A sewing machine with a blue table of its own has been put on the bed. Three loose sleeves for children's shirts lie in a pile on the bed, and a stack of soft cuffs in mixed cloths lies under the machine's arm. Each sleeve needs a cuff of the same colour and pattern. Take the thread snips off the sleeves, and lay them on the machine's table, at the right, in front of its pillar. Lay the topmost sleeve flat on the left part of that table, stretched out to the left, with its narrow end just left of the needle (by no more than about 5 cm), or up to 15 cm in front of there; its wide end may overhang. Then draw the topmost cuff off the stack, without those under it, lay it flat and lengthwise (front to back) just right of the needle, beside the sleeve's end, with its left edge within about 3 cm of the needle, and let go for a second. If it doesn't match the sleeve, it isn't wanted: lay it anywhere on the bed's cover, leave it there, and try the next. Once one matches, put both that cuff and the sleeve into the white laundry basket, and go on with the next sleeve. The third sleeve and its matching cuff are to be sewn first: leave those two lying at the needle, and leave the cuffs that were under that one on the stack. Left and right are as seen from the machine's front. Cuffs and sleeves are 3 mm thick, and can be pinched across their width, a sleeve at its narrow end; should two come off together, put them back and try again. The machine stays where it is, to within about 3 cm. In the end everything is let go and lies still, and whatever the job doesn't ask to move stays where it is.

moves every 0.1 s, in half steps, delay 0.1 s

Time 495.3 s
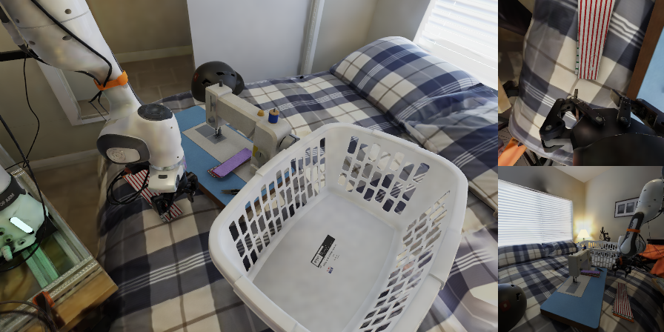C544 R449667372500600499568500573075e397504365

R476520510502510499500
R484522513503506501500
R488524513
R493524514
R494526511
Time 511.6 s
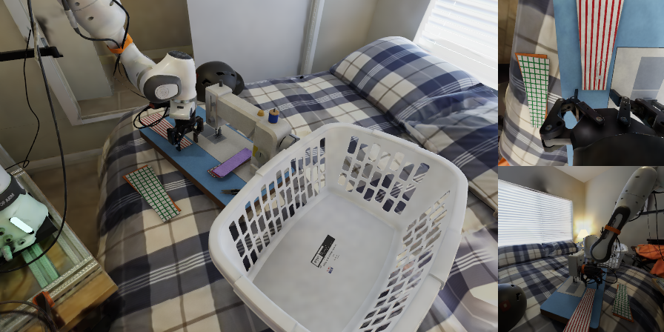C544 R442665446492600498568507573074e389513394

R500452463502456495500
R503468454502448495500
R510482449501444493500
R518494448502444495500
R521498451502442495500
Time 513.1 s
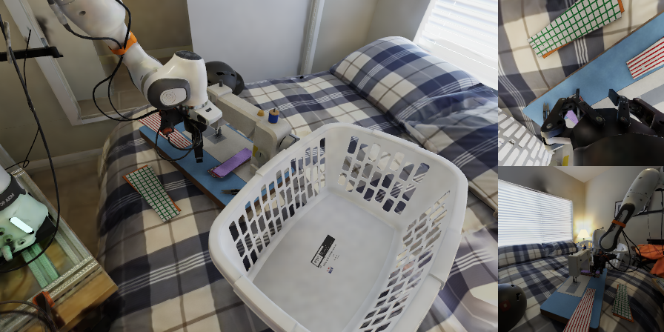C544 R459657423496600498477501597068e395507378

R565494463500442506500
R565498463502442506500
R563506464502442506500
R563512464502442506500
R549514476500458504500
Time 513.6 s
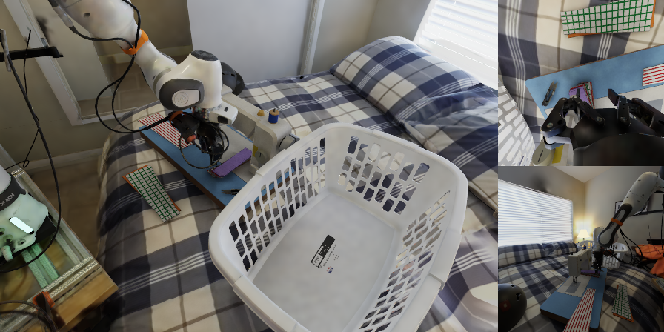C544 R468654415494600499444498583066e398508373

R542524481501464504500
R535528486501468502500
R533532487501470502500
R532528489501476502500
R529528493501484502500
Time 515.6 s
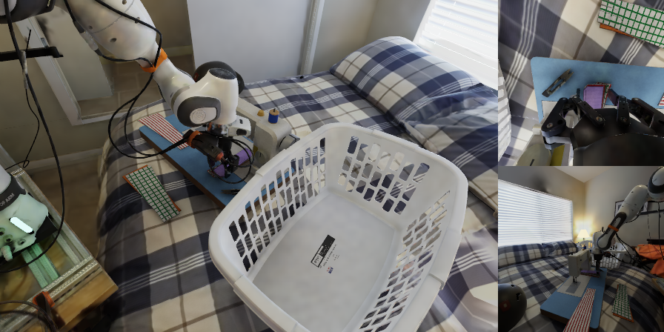C544 R477663409492600498423495563066e408515369

hold
R496496501
R497496499
R497496499
R499496498
R499496498
R499496498
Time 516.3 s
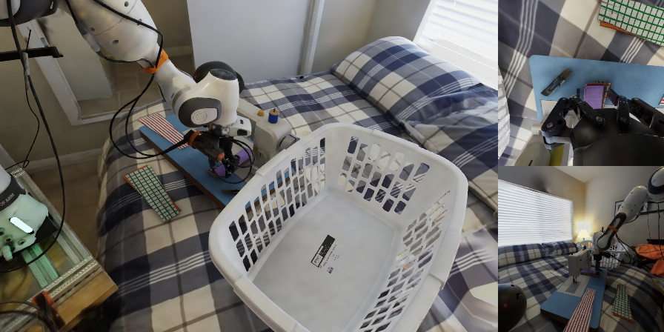C544 R477663410492600498423495563066e408516369

R499496498
R499496498
R499496498
R499496498
R497496499
R497496497
R497498497
R497500497
R495500498
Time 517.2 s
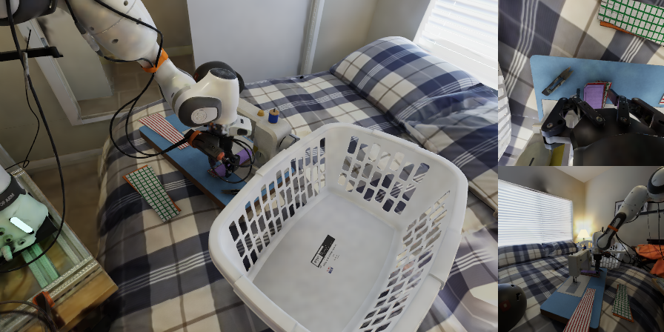C544 R477663410492600498423495564066e408516369

R495500498
R494502496
R494502496
R496502495
hold
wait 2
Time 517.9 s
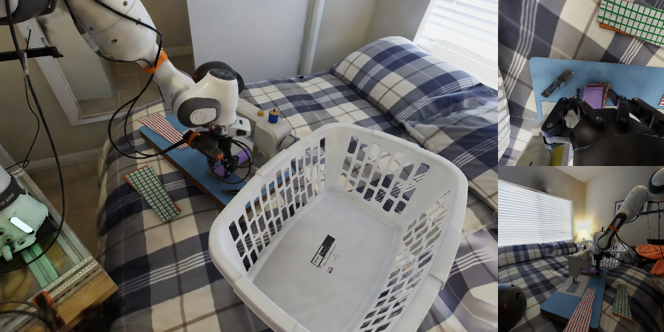C544 R476663409492600498423495564066e408516369

hold
hold
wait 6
R500500500500498500470
R500500500500498500470
R500500500500498500474
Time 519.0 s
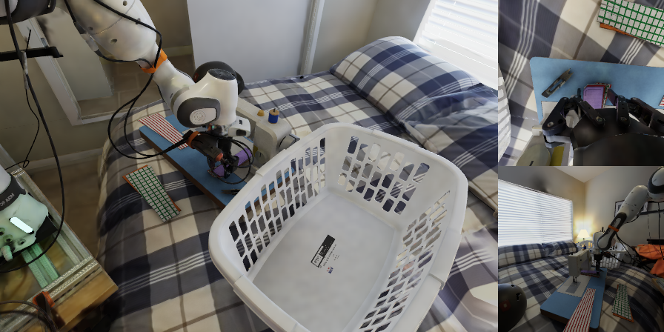C544 R476663409492600498423496563058e408516369

R500500500500498500484
R500500500500500500490
R500500500500500500490
R500500500500500500490
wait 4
R500482500
R500464500
R500454500
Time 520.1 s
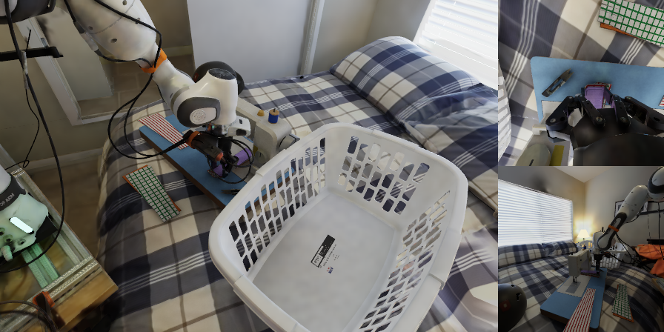C544 R477662409493600497423496563047e408515369

R496448500
R491462499
R489476500
R487490501
R486498501500500506490
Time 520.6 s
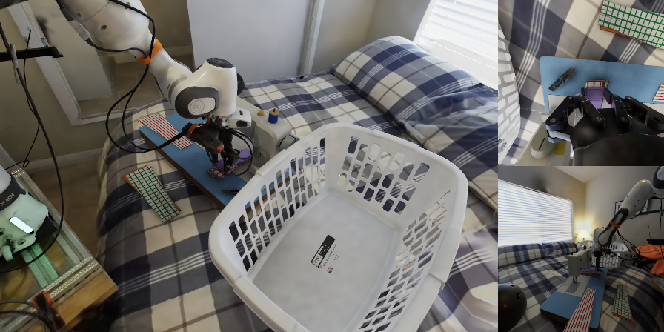C544 R478656409495600497422498563047e405512369

R488500503500500506490
R491498504
R493498505
R496496506
R500496504
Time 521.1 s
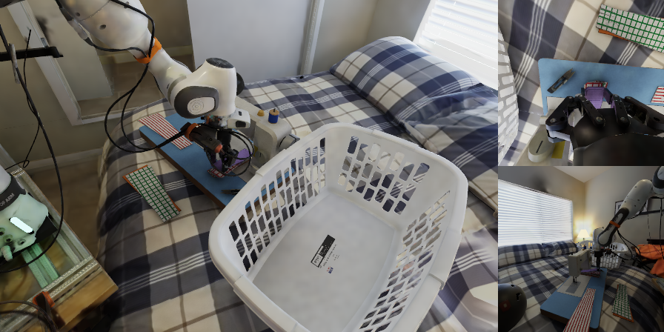C544 R476656409493600496422497563047e404511369

R503498503
R504498500
R504500500
hold
hold
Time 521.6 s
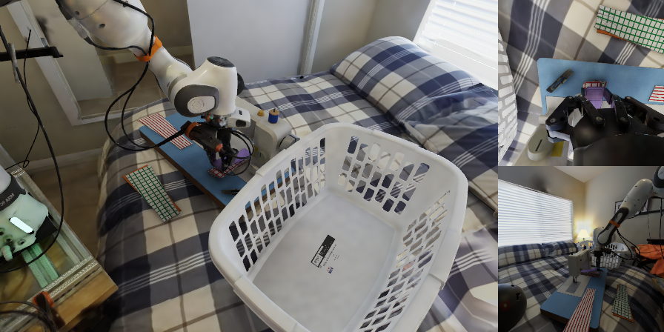C544 R476655409492600497422496563047e404511368

hold
hold
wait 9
R481500523500502500490
R462498545500504500490
R462496545
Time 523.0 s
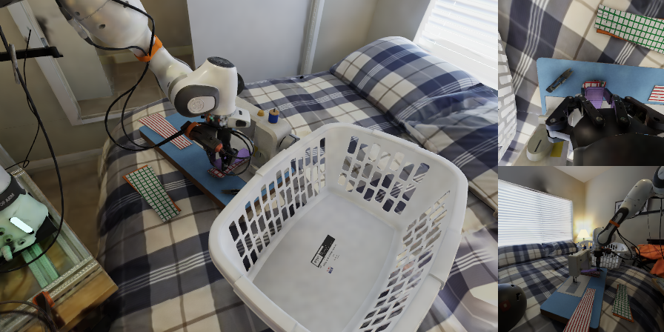C544 R476655410492600498422495563047e404511369

R451500554499508498490
R442502560499510498490
R434504565499510496490
R449500551499508496490
R449508551499510496490
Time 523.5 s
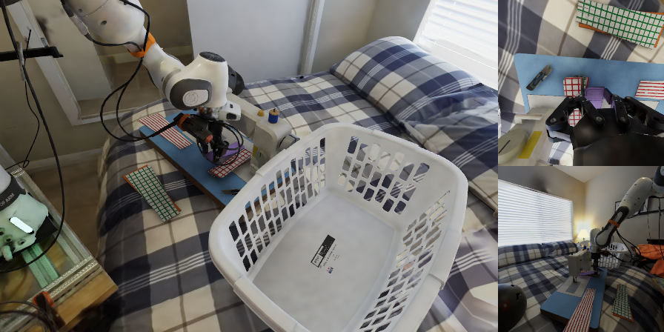C544 R467656422490599498424494565047e403511373

R455514548500510496490
R455520548500510494490
R463520541500508494490
R468526532500508496490
R477528522500508496490
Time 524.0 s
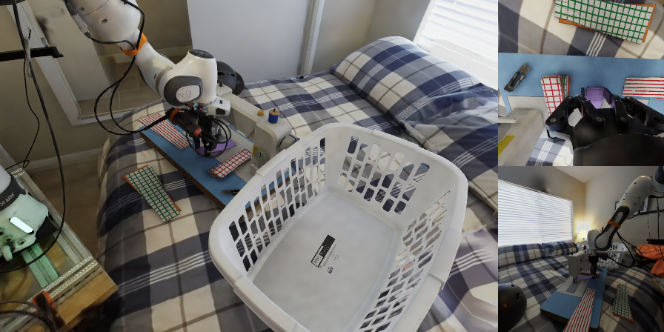C544 R459659431490599497426494567047e401512377

R483528516500508496490
R486526514500506494490
R491518510500506494490
R493516505500504494490
R496516501500504494490
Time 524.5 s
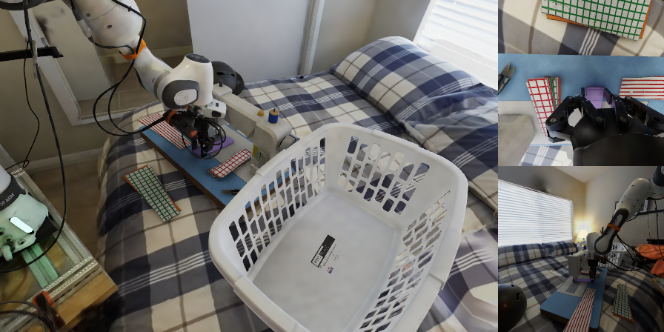C544 R455663434490599498427494568047e402514380

R499518496498504494490
R497520497498504494490
R497522497498502494490
R499516498500502494490
R502510499499502492490
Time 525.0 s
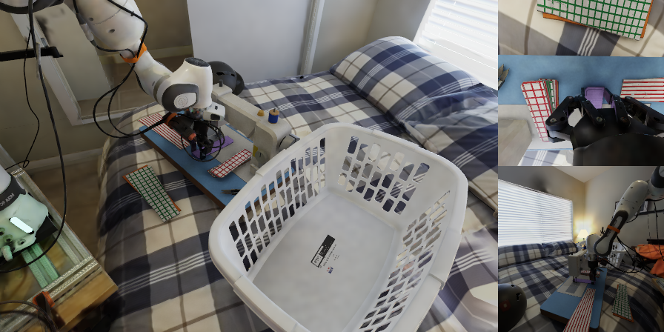C544 R454666434489599498428493569047e403515381

R504506499499502492520
R504502499497502493520
R503502497498502494519
R503502497498502494509
R503502497498502494500
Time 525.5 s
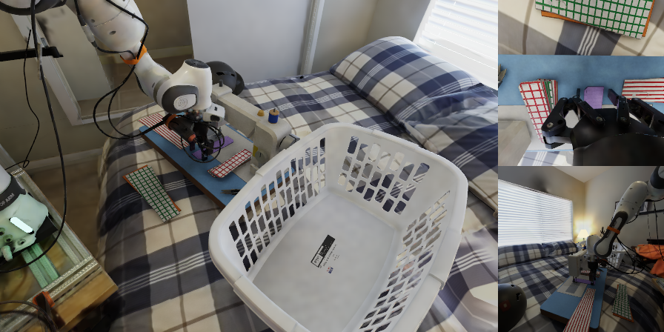C544 R454667435490599498428494569066e403516381

hold
R499500496
R499498496
R499498496
R501496497
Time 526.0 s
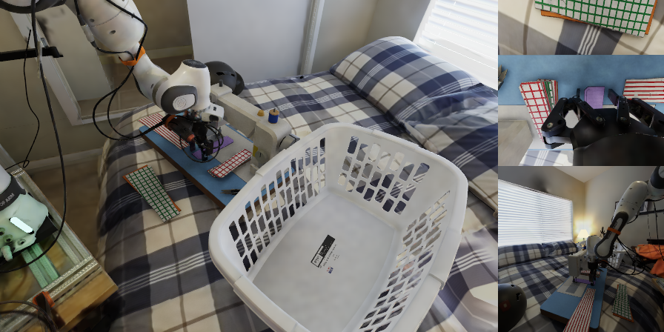C544 R455668435492600497428496570066e402516382

R499496498
R499496498
R499496498
R499496498
R499496498
R499496498
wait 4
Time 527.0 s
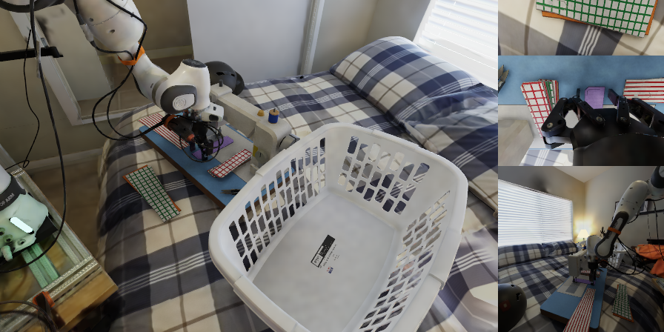C544 R455667434492600497428496570066e402516382

hold
hold
R500500500500500500470
R500500500500500500470
R500500500500500500474
R500500500500500500484
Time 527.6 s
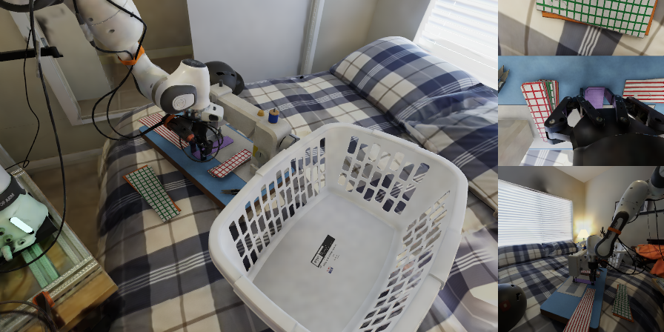C544 R455667434492600497428496570050e402515382

R500502500500500500489
R500502500500500500489
R501500502500500500489
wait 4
R486474493500506500490
R472450483499512498490
R442424467499526498490
R418406455500538496490
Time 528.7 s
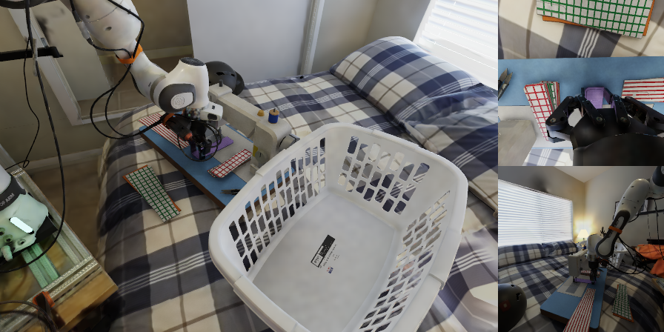C544 R453665433493600497431497572047e400513381

R400404445500548496490
R394410441500552496490
R400422439502552495490
R408432438501552493490
R432448448502540495490
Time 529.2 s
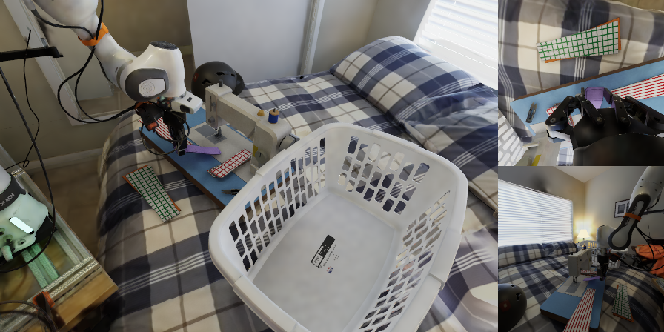C544 R439651424495600497454500589047e385499374

R441454444502540495490
R446456440504542494490
R456464449505536496490
R461464440505536496490
R467464434505538496490
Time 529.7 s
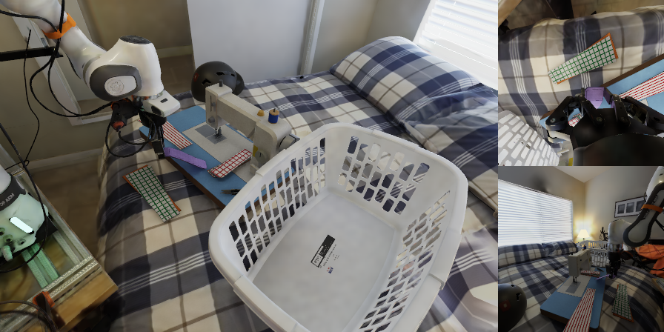C544 R430645413497600497474502597047e373492367

R472466431505536496490
R482472423505534496490
R494476416505532496490
R503480410505530496490
R506484435505522496490
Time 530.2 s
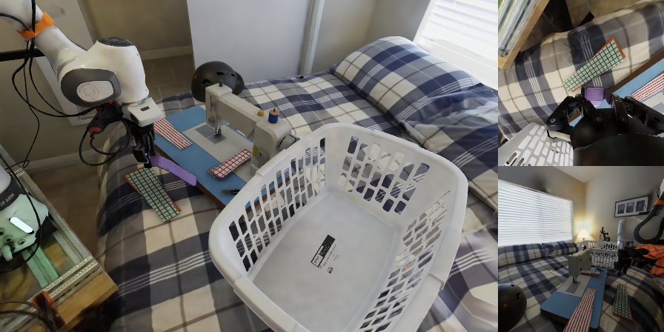C544 R425641397498600497496503600047e362488359

R513488435505518496490
R520492432505516496490
R528496420504518499490
R526496436504512499490
R532498434503508497490
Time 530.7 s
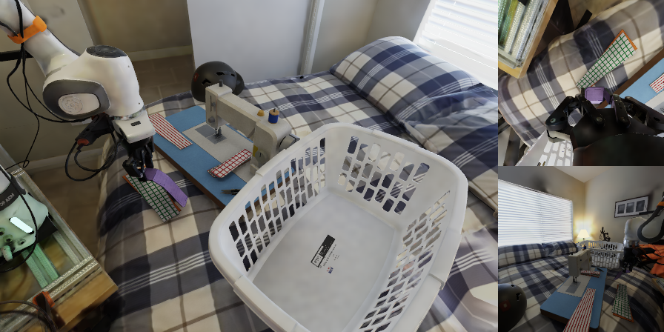C544 R427640383498600499510502599047e359487354

R534502430503508497490
R539506420503508497490
R534506435
R538514433501504497490
R543520431500506500490
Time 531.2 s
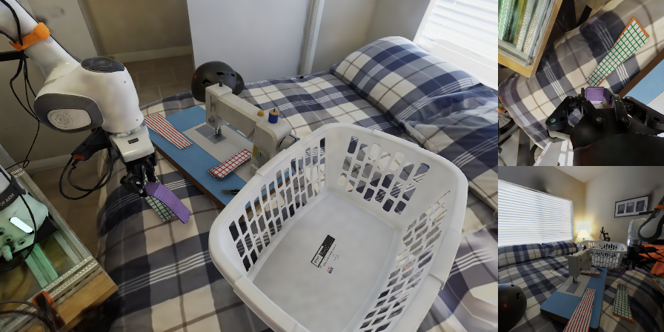C544 R431641371499600500517500598047e360487352

R550528420500506500490
R546524436
R551530434500506500490
R553536433500508500490
R558542425500510500490
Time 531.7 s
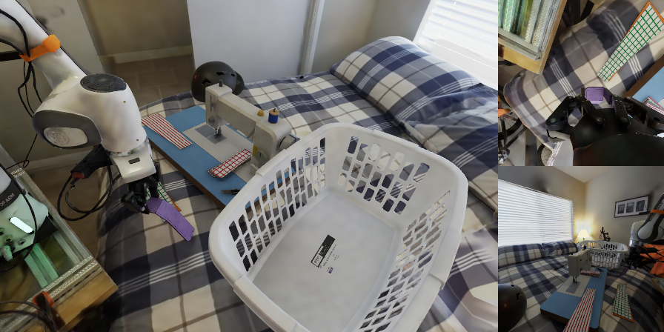C544 R436644358500600500523500597047e366488351

R551536439500508500490
R548548438500512500490
R546558438500516500490
R548568431500522500490
R540558445499516503490
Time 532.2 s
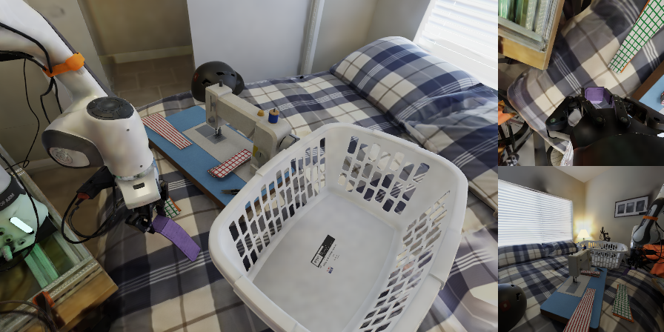C544 R442650347500600500532500595047e377492352

R533572459498520501490
R525584471500526500490
R519592477500528500490
R510596483500526500490
R507592491500522500490
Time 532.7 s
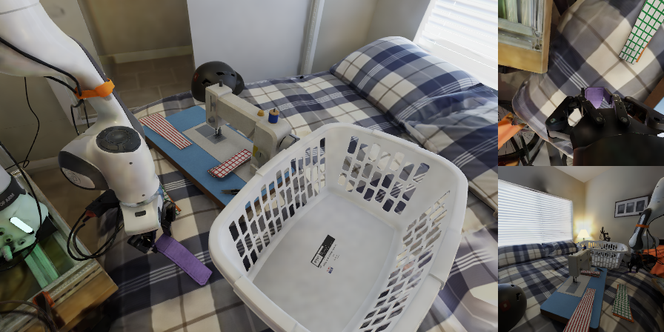C544 R443661340500600500547500588047e391498352

R506582498500518500490
R505570502502516499490
R507558501502514499490
R509544501501510497490
R511536500501508497490
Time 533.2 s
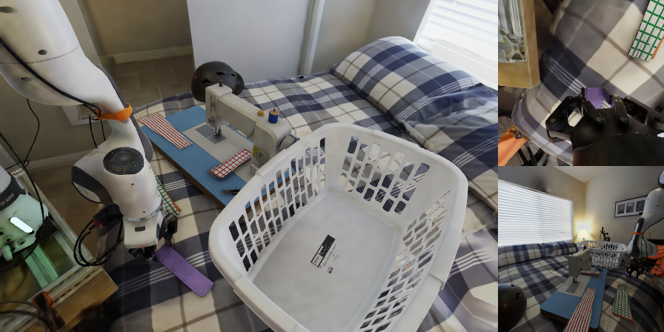C544 R441673340499600500556500583047e402506350

R510532503501506497490
R508530503500506500490
R508532503500506500490
R508532503500506500490
R509532505499506498490
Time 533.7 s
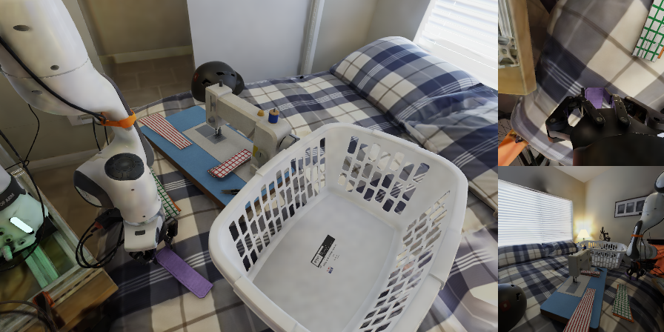C544 R441677340499600500557500582047e405509348

R508528503502506499520
R509522501502506499520
R510516498502504499519
R512514497499504498509
R511512500
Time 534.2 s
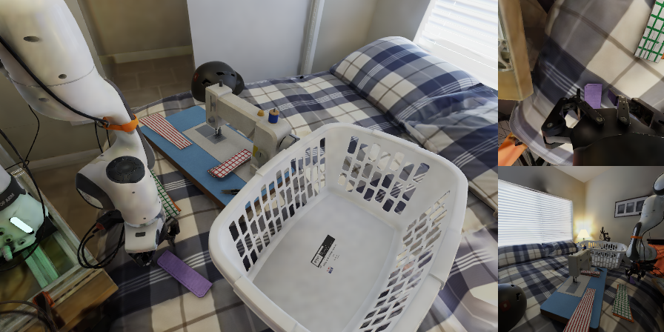C544 R440679341499600500558500581066e407511348

R511512500
R509512501
R506510500
R504506499
hold
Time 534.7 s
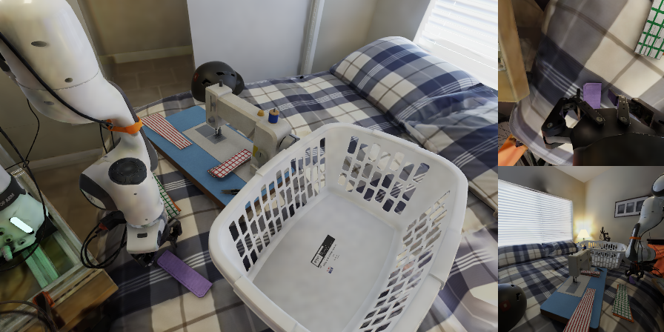C544 R442680341500600500560500580066e409513348

hold
hold
R498496501
R498496501
R498496501
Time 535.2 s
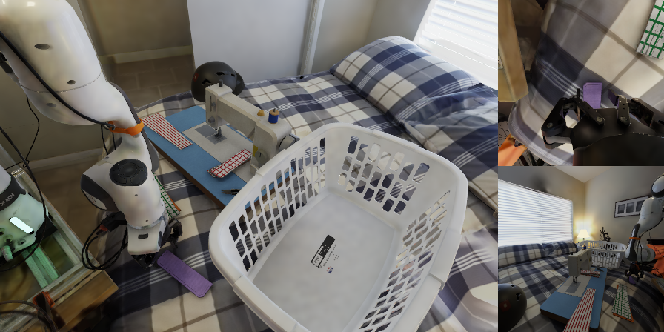C544 R442681341500600500559500580066e409513348

R498496501
R498496501
R497496499
R497496499
R497496499
R497496499
R497496499
R497496499
R497496499
R497496499
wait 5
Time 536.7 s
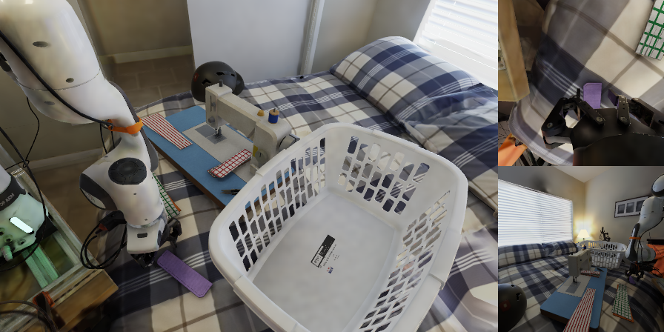C544 R442680341500600500559500581066e408512349

hold
R507476512501492502500
R515450526501484502500
R525442552501468502500
R532440574503456503500
R520458561503462503500
R520472561501458504500
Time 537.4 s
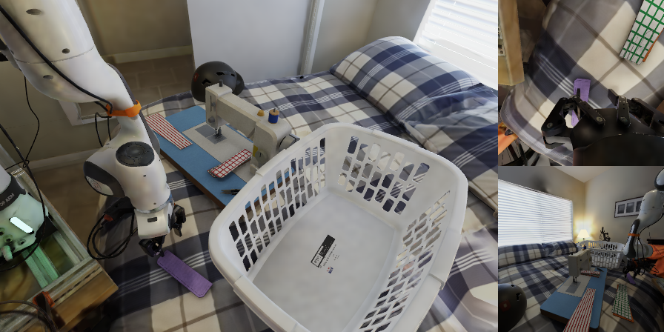C544 R446673348501600500548500588066e404508355

R523482558500454504500
R530488565499446507500
R541488574500442506500
R546490578500442506500
R548490578500442504500
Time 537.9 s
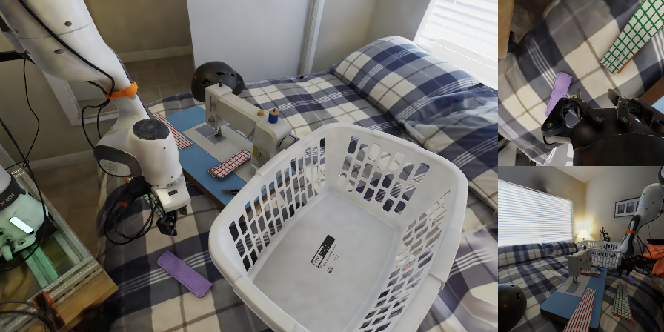C544 R451669362500600500520500598066e399505362

R549490575498440505500
R549490573498440505500
R549488573499440507500
R551488572499440507500
R551486572499440507500
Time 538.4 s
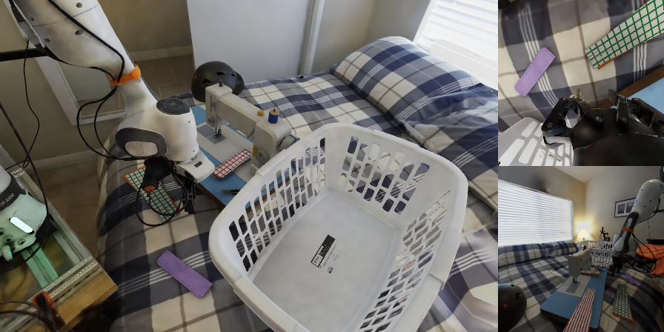C544 R459665378499600500484499599066e398505367

R551484574499442507500
R538494552498458505500
R538494552498458505500
R539494555497452508500
R534500542497462508500
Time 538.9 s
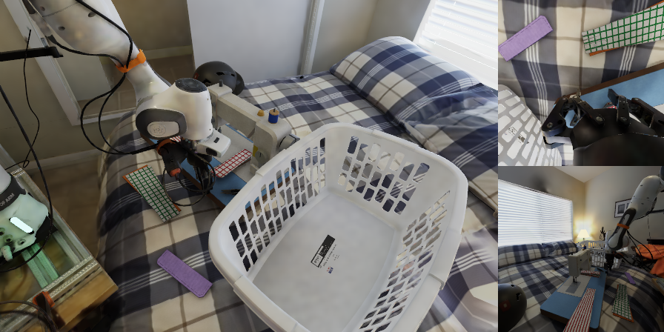C544 R465660391497600500458499591066e397505369

R539502549499460507500
R542506550498458505500
R539510543498462505500
R538518541498466505500
R535526533496468506500
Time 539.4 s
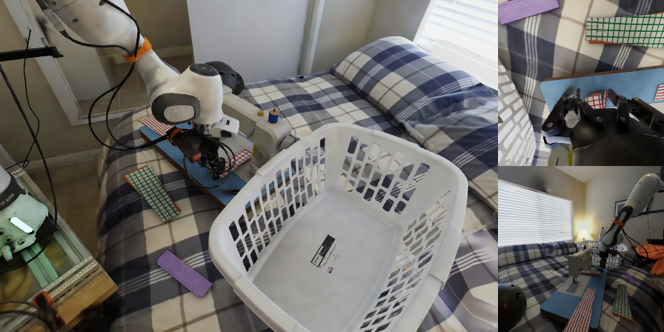C544 R470656402495600500436497576066e398507371

R533530530496470506500
R530532527498474505500
R526530516498482505500
R522534506497486503500
R520536501497490503500
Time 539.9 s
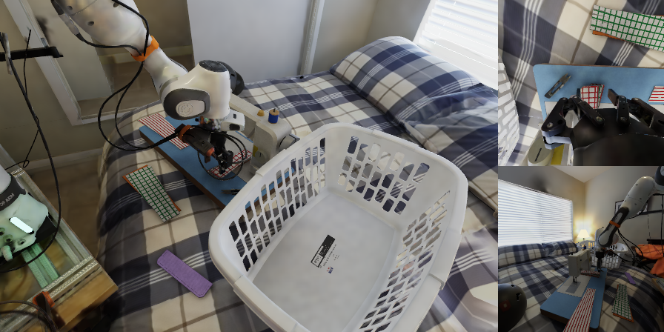C544 R473657408494600500425496567066e401510372

R516540498497492503500
R515540500497492503500
R515542500497492503500
R515538500496492501500
R516532498496494501500
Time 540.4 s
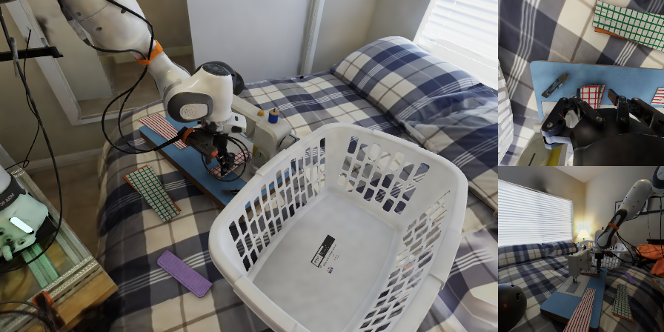C544 R474660409493600499424495564066e403512373

R516528498
R516524498
R514522497
R512522497
R511522496
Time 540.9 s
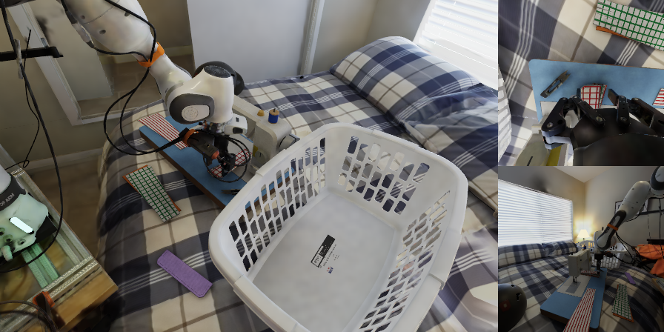C544 R474661409493600499423495564066e404513374

R511520496
R507514497
R506508498
hold
R499496498
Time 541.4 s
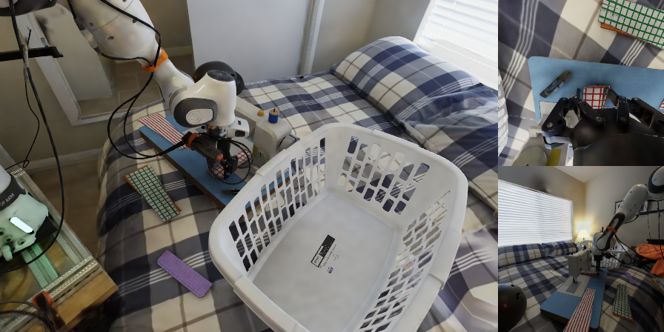C544 R476664409492600497422496562066e406516374

R497494499
R496494500
R496496500
R496496500
R497496499
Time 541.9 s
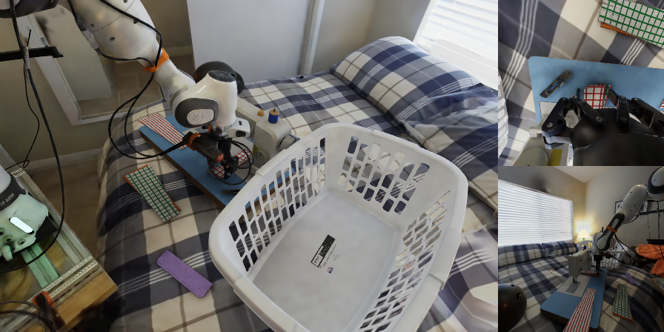C544 R476664409492600497422495562066e407516374

R497496497
R497496497
R497496497
R497496497
R497496497
R497496497
R497496497
R497498497
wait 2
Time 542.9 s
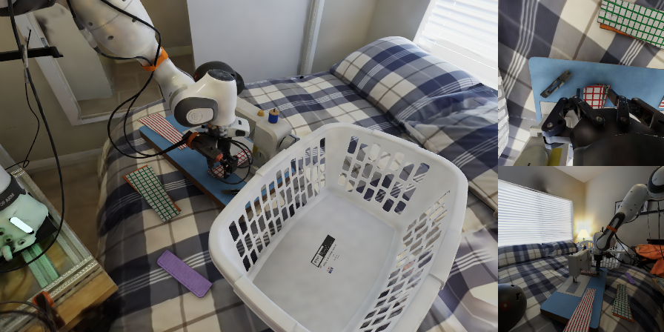C544 R476663409492600497422495563066e406515374

hold
hold
hold
R503500501500500500470
R502500499500500500470
R503500501500500500474
